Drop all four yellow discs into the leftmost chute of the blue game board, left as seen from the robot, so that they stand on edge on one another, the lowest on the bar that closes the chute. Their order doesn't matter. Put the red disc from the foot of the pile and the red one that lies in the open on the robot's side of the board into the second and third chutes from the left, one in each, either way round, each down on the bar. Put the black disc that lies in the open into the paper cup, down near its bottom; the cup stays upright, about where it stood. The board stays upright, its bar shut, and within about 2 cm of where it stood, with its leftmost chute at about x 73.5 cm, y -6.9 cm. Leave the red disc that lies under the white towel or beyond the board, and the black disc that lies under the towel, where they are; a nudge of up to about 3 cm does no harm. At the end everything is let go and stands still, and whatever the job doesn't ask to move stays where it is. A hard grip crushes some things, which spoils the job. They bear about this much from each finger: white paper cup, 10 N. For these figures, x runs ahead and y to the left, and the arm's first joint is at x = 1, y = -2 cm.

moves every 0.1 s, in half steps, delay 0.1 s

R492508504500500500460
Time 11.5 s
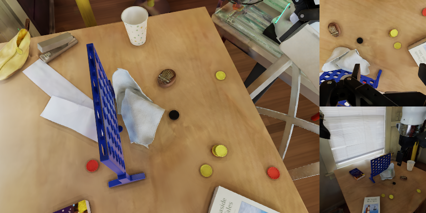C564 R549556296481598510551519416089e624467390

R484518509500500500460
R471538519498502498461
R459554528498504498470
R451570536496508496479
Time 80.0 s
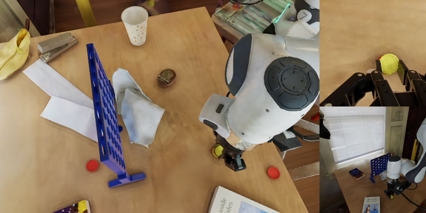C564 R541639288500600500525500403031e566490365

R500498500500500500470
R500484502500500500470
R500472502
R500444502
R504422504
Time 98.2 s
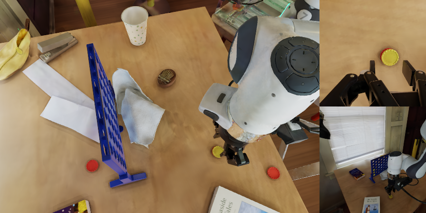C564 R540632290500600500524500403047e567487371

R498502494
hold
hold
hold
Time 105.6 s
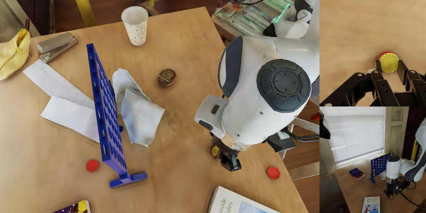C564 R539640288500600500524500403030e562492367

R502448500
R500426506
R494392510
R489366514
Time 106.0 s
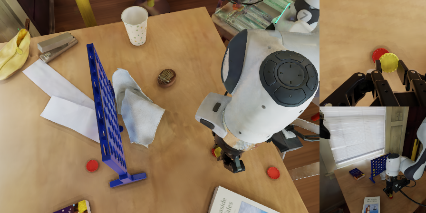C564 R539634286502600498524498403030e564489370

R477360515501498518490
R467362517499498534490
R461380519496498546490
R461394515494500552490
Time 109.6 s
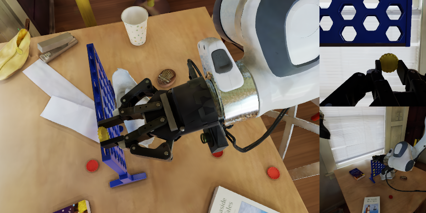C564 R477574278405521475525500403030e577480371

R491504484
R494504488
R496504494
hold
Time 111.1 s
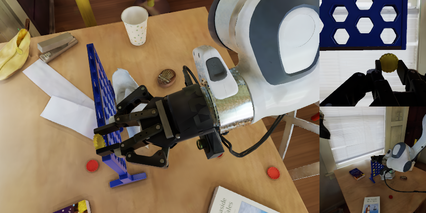C564 R476574275405520474526499403030e575481370

R502498504
R504500504
R504502504
R504502504
R502502502
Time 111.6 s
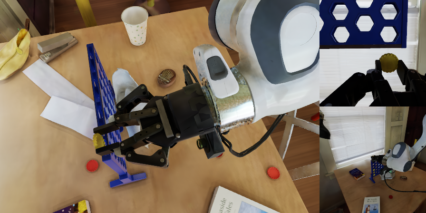C564 R476574275405520474526500403030e575481370

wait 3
R498506500
R496512500
R496514500
R496516500
R494516498
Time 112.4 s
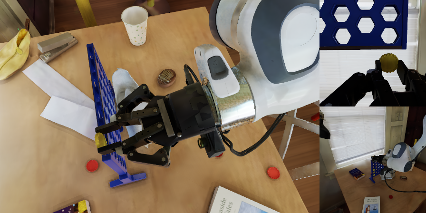C564 R476575276405520474526500403030e576481370

R494514496
R492512494
R492512494
R492512492
R490514492
R492514492
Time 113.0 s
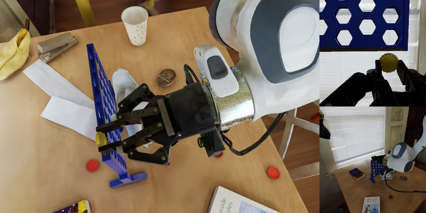C564 R476575276405520474526500403030e575481370

R494514492
R496512494
R500512494
R500512494
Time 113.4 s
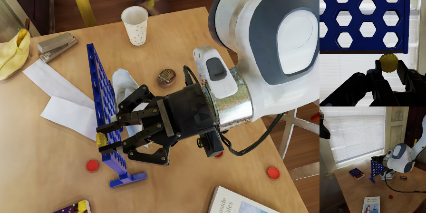C564 R476576276405520474526500403030e575481370

R500512494e482510503
R500512494
R500512494
R500512494
R500512494
R500512494
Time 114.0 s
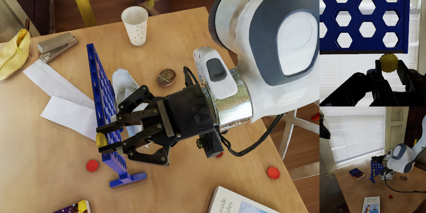C564 R476576276405519474526499403030e574482370

R500512496
R500512496
R500512496
R498500496
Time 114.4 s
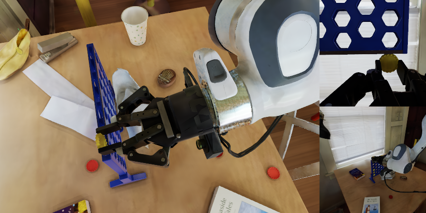C564 R476576276405519474526499403030e573482370

R494488494
R494488494
R494488494
R494488496
R494488496
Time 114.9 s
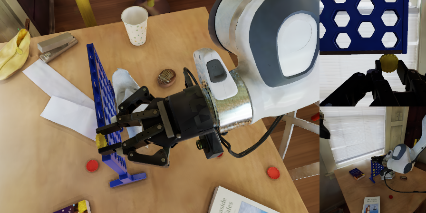C564 R476576276405519474526499403030e573482371

R494492498
R496498500
R498504502
R500508502
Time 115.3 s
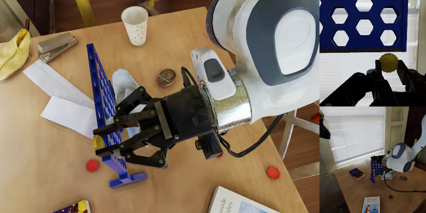C564 R475575275406520474527499404030e573482371

R500508502
R498506502
R498504502
R496502502
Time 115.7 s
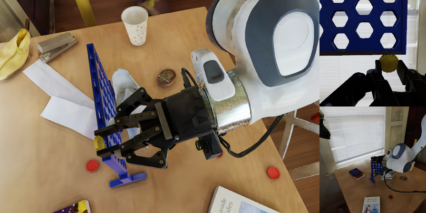C564 R475576275406520474527499404030e573482371

R494502502
R494502502
R496504502
R496504502
R502506504
R506506506
R506504504
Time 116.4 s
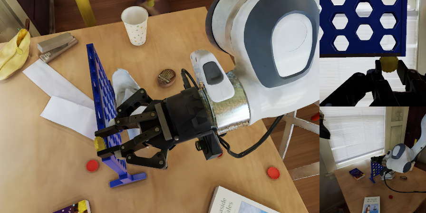C564 R475577275406521474527499404030e572483371

R504502506
R504502504
R504500504
R504500504
R504500504
R504500504
R504500504
R504500504
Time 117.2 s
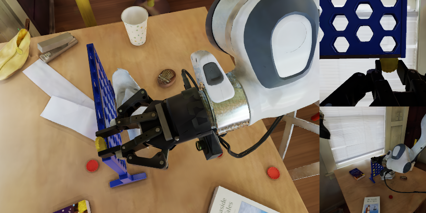C564 R476578275406521474527499404030e572483371

R502498504
R502498502
hold
hold
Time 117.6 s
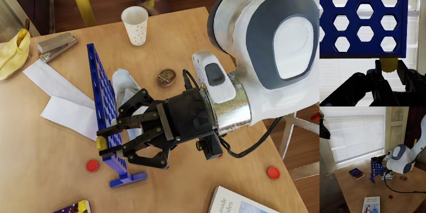C564 R476578275405520474526500403030e572483370

hold
R502498502500500500517
R502498502500500500517
R502498502500500500517
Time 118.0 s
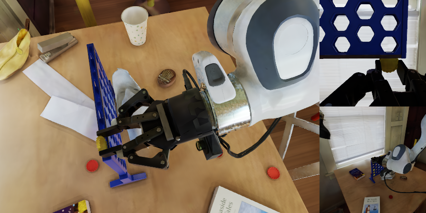C564 R476578275405520474526500403034e572483370

R500498502500500500510
R512492506
R524490507
R551486514
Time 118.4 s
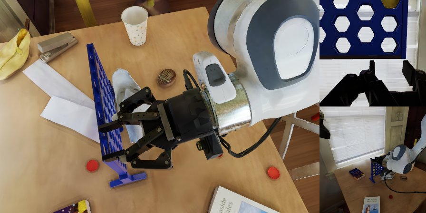C564 R476578276406520474526500403047e573482370

R573482519500500498500
R591486525503500486500
R601490526505500474500
R587492523507498474500
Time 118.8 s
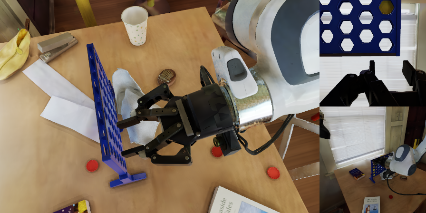C564 R485578278406525476525500403047e579479371

R585498523511498468500
R585510527514496459500
R565512520513496467500
R565518518513494465500
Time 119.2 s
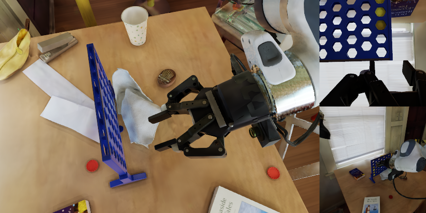C564 R498579281412542478524498403047e590473372

R571530517515494461500
R556526512513494467500
R558532510513494465500
R564540510512494460500
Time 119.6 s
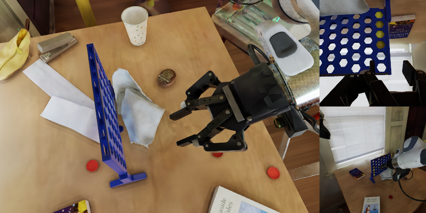C564 R507584283421557480523499403047e596471374

R552532506511494468500
R554538506511492466500
R558546506511492462500
R546536502509492468500
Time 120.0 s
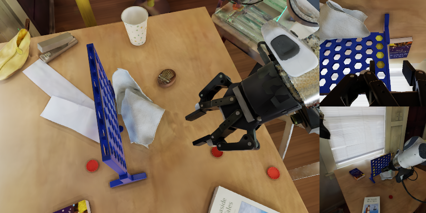C564 R516590285432572484522499402047e598470374

R548544502509492464500
R552552500510492460500
R542544496507492468500
R544554492507490462500
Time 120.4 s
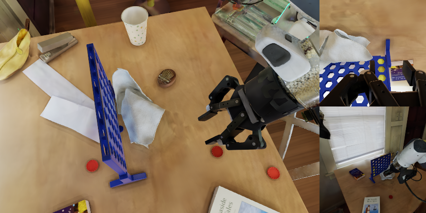C564 R523597288446584489521501402047e598471374

R548566492506490458500
R536554489505490464500
R536562487504490460500
R538570487506492456500
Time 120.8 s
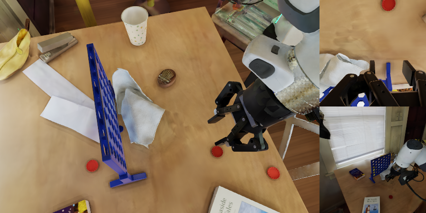C564 R530605290462592493521502402047e593472374

R527556485505492464500
R523564479504492460500
R521568477504494458500
R513554475503494464500
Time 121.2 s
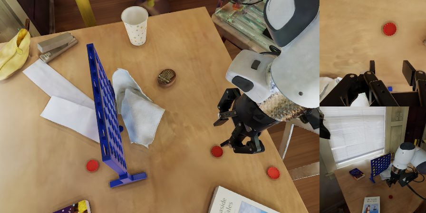C564 R536614292479598498522503402047e585475374

R509556470501494470500
R503552470499494476500
R501548472499494478500
R497544474497494482500e438544492
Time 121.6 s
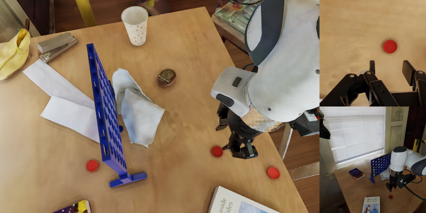C564 R540623292492600501522503403047e574481374

R491536474497494486500e448540490
R489526474498496490500
R491518472496496494500
R489516472496494496500
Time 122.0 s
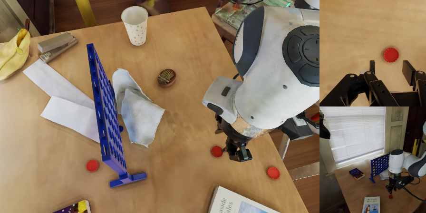C564 R540629292499600502522502403047e568485373

R487516474496494498500
R487518476496494498500
R485518477496494498500
R483514475494494500500
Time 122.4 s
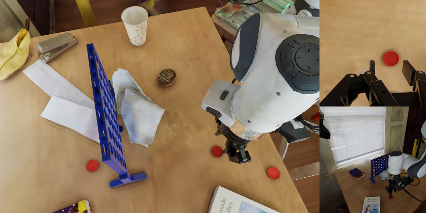C564 R541631292500600502522502403047e567486372

R483510475494494500500
R481506473494496502500
R483502473494496502500
R483500473494496502500
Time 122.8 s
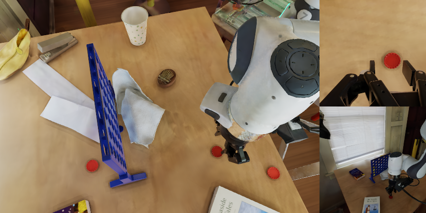C564 R541633292501600503523503403047e566487372

R483500473494496502500
R483500475494496502500
R485500479494498500500
R491502484
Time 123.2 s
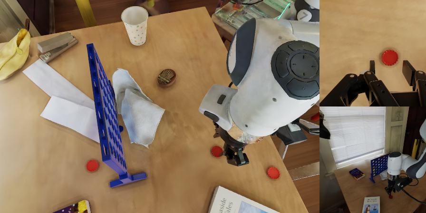C564 R540632290500600502524502403047e565488371

R496502490
R500502496
hold
hold
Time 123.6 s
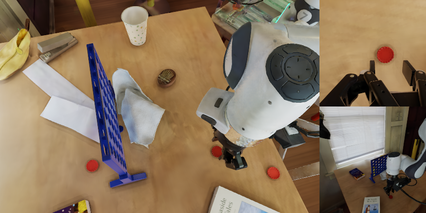C564 R539633288500600500524500403047e564489371

R500498504
R498496504
R498496504
R500496504
R500498504
R502498502
R502498502
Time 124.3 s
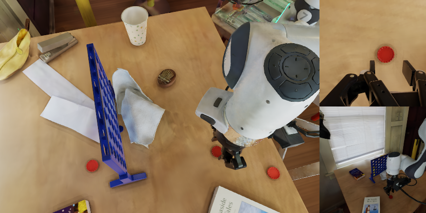C564 R539633288500600500524500403047e563489371

R502498502
R502498502
R502498502
R502498502
R502498502
R502498502
R502512502
R502524502
R502526502
R500534500
R500536496
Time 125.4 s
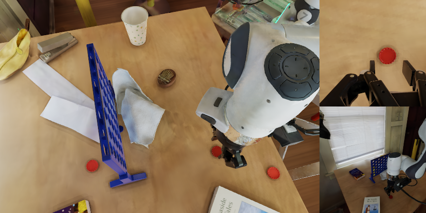C564 R539634289500600500526500403047e563490371

R502538492
R502534490
R500532488
R498532488
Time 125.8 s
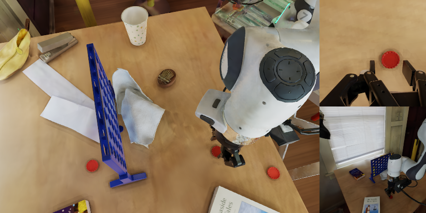C564 R540637290500600500527500404047e562491371

R495528486
R495528486
R495528486
R493526486
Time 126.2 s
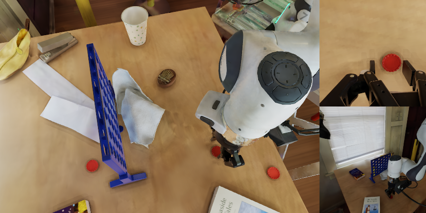C564 R540639290500600500527500404047e561492370

R493522486
R493518486
R493516486
R493516486
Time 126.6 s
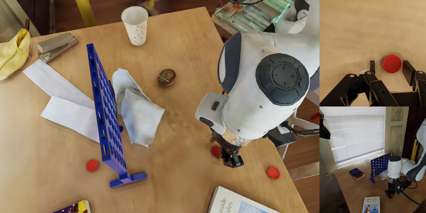C564 R540640290500600500526500404047e560493370

R495516486
R498512490
R500508494
hold
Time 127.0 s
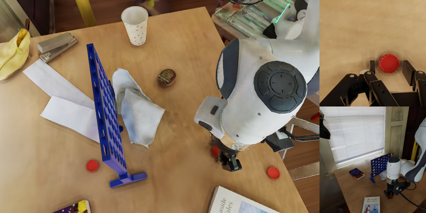C564 R539642288500600500525500403047e559494368

hold
R498496504
R500496504
R500496504
R500496504
R500496504
R500496504
R500496504
R500496504
R500496504
R500496504
R500496504
R500496504
R502498504
R502498504
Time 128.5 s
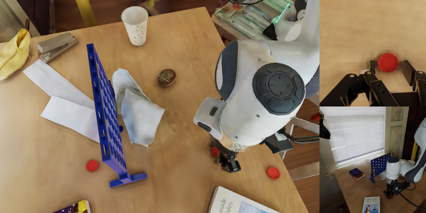C564 R539642288500600500524500403047e559495368

R504500504
R504500504
R502500504
hold
hold
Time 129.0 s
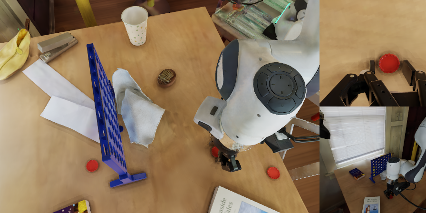C564 R539642289500600500524500403047e559495368

hold
hold
hold
R500500498500498500460
R500500498500498500460
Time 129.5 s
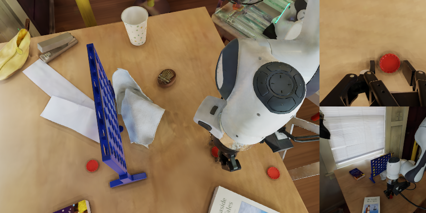C564 R539642289500600500524500403046e559494368

R500500498500498500460
R500500500500500500465
R500502500500500500470
R500502500500500500470
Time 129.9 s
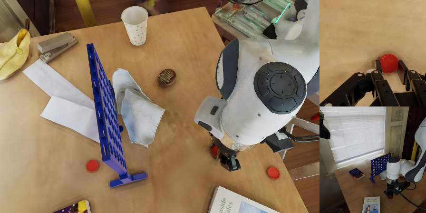C564 R539642289500600500525500403030e559494368

R500488500500500500470
R500474500
R500448500
R500426502
R492392506
